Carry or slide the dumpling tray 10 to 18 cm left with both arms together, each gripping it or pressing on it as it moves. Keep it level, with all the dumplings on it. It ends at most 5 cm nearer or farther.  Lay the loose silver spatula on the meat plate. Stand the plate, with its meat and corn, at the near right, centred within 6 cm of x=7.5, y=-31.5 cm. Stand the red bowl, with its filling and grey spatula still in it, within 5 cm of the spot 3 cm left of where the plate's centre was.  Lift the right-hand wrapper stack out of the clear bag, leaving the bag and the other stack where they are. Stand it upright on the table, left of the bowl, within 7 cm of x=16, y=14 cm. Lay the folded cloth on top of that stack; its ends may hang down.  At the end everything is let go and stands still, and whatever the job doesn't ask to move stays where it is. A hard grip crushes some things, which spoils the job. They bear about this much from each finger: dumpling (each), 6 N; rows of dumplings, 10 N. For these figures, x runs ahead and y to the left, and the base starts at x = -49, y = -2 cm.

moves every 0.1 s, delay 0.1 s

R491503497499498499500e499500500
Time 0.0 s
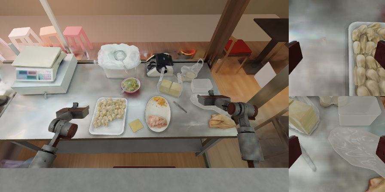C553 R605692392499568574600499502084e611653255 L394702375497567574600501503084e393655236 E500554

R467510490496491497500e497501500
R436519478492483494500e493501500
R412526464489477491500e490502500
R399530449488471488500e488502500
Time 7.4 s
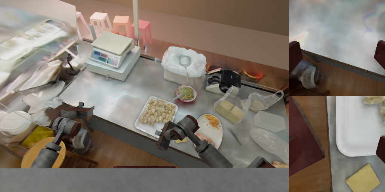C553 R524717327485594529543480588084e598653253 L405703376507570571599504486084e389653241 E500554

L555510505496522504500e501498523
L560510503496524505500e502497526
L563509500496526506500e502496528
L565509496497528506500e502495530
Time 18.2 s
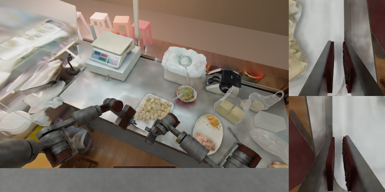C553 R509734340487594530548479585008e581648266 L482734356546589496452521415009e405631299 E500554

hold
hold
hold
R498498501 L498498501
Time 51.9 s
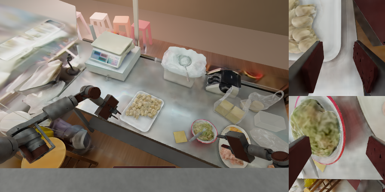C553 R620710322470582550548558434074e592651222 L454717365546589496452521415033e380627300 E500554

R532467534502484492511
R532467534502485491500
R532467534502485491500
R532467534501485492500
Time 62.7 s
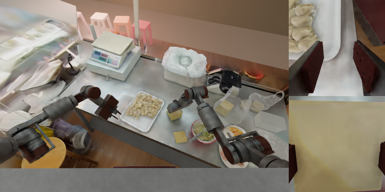C553 R556720378498597524593493536067e586640284 L453717365546589496452521415034e380627300 E500554

R500504500
R500502500500500500518
R500501500500500500518
R499500500500500500508
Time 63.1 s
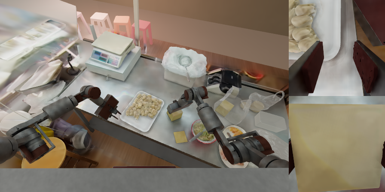C553 R556721379498597525593493536084e586640284 L453717365546589496452521415034e380627300 E500554

hold
hold
hold
R500488500
R500475500
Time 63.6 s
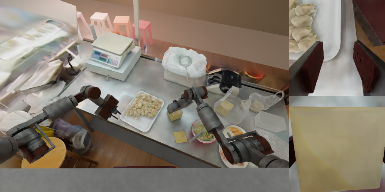C553 R555719379498597525593493536084e587640284 L453717365546589496452521415034e380627300 E500554

R506464496499498499500
R512458492498496498500
R524463484495492496500
R532470478493488495500
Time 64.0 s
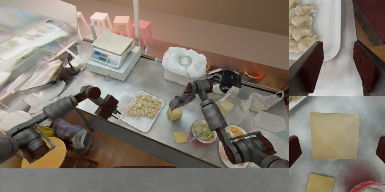C553 R560704375499598521590492543084e590640284 L453717365546589496452521415034e380627300 E500554

R530476480494490495500
R524481484495492496500
R512490492497495498500
R504497499
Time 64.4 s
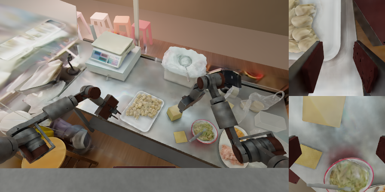C553 R570696368502599514583490554084e597640284 L453717365546589496452521415034e380627300 E500554

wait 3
R501500500e500500500
R504500500e500501498
R509501501500499501500e501502496
R514502501500497502500e502503494
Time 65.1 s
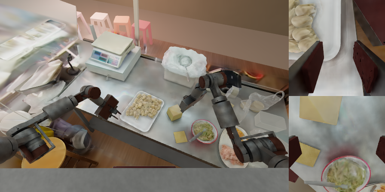C553 R571696369502599514583491555084e598640284 L453717365546589496452521415034e380627300 E500554

R520502500500497502500e502504492
R526503499501497502500e503505490
R531505499501496502500e504505488
R537506497501496502500e504505488
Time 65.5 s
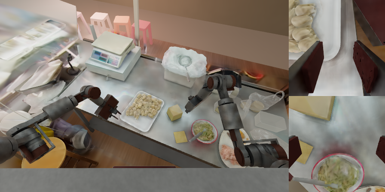C553 R581697368497599515579493561084e598642280 L453717365546589496452521415034e380627300 E500554

R543507495501496501500e505506487
R549510491501496500500e506506485
R555511487500496500500e507506484
R561513482500497500500e507506483
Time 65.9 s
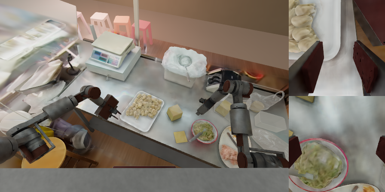C553 R601701365495599516574493567084e601644274 L453717365546589496452521415034e380627300 E500554

R566514476500497499500e508506481
R570515470500496497500e509506480
R573516464499497496500e509506480
R575517457498497496500e510505480
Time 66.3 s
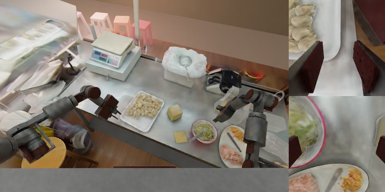C553 R630707354497599516569490572084e604647266 L453717365546589496452521415034e380627300 E500554

R575516450498497496500e511505479
R574515445497497495500e511504479
R572514439496497495500e511503479
R568512435496498495500e511503480
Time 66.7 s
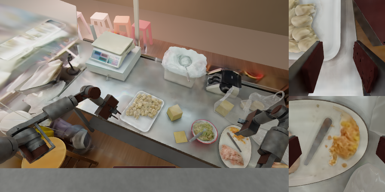C553 R661713331503599512563489577084e609648258 L453717365546589496452521415034e380627300 E500554

R564510432495498495500e511502480
R559508431494497495500e511502481
R553505432494498495500e510501482
R547503434494498496500e509501483
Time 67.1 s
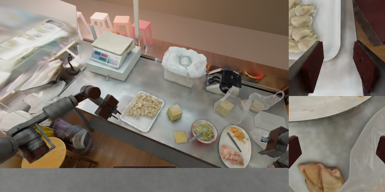C553 R686716303510599505559490580084e613649250 L453717365546589496452521415034e380627300 E500554

R540502438494498497500e509500484
R534500444495499497500e508500485
R527499451496499497500e505500488
R521499460496499498500e504500490
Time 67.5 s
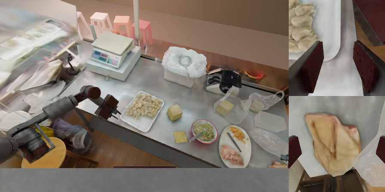C553 R700717280515599498556493583084e616649245 L453717365546589496452521415034e380627300 E500554

R514499471497500499500e504500493
R508499484e502500496
R503500494e500500498
hold
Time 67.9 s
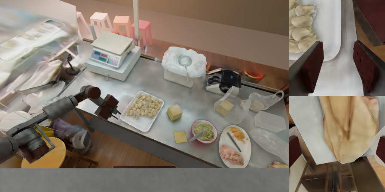C553 R704717272516599496556495583084e618649243 L453717365546589496452521415034e380627300 E500554

hold
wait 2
R501506500e502500499
R504521500501498502500e507498499
R506537500502498505500e513497499
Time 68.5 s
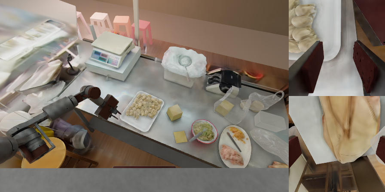C553 R705720272515599496554495584084e619649242 L453717365546589496452521415034e380627300 E500554

R505544501503499506500e517495500
R503540501504499505500e515496499
R501526500503500503500e509497499
R500510500e503499499
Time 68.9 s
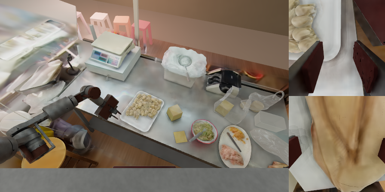C553 R706736272508600501554495584084e624648242 L453717365546589496452521415034e380627300 E500554

hold
hold
hold
hold
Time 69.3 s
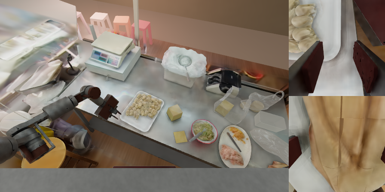C553 R706736272508600501554495584084e625647242 L453717365546589496452521415034e380627300 E500554

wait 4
R500501500
hold
R500500500500500500493
R500500500500500500493
R500500500500500500485
R500500499500500500485
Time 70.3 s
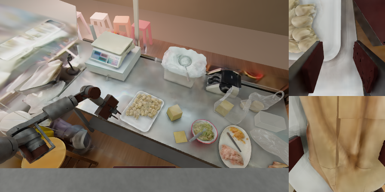C553 R707736272508600501554494584073e625647242 L453717365546589496452521415034e380627300 E500554

R500500500500500500485
R500500500500500500485
R500500500500500500485
R501500500500500500485
